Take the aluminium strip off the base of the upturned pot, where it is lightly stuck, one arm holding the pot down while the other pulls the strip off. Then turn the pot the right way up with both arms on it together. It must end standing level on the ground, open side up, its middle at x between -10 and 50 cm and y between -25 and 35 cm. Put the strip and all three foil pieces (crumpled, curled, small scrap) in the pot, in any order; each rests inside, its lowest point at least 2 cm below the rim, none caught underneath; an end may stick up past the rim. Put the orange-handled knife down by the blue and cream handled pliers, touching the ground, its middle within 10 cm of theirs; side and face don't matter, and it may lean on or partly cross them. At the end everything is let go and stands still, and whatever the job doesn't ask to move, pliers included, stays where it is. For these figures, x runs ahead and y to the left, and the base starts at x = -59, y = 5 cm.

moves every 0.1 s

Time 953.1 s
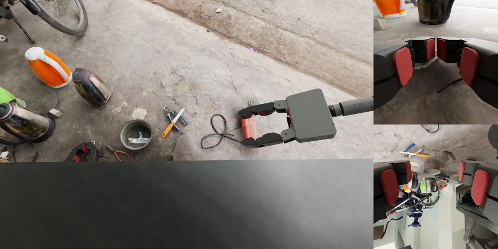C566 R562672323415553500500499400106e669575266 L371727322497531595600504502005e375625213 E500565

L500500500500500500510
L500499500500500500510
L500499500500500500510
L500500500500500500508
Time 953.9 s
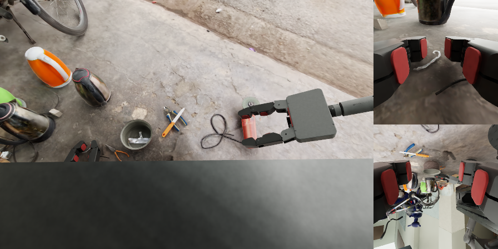C566 R562672323415553500500499400106e669575266 L371726323497530595600504502048e374624212 E500565

L500493499500500500540
L499494498500500500540
L499496499500500500535
L499499500500500501521
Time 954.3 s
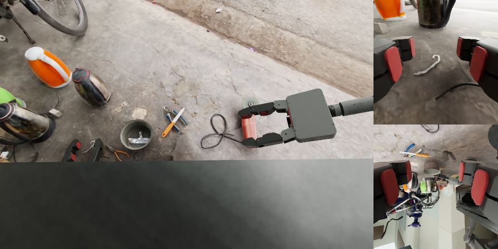C566 R562672323415553500500499400106e669575266 L371724323497530595600504502104e372623210 E500565

L500500500499500501507
hold
hold
hold
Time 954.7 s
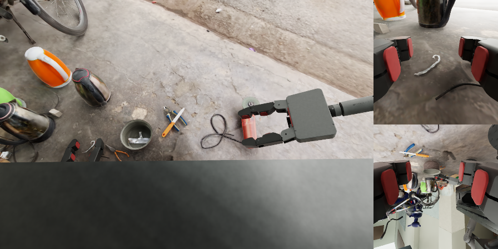C566 R562672323415553500500499400106e669575266 L371724323497530595600505502106e371622208 E500565

hold
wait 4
L496500496499493500500
L492500491498487500500
L494501492498491499500
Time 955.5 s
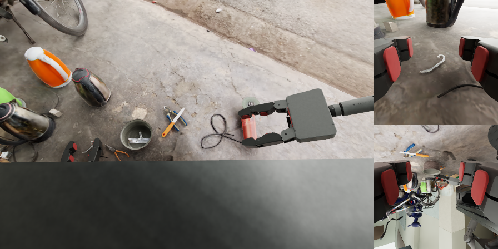C566 R562672323415553500500499400106e669575266 L369724321487532594599505512106e375622204 E500565

L494502492497491499500
L491500490497487500500
L495500492498491500500
L496502492498491500500
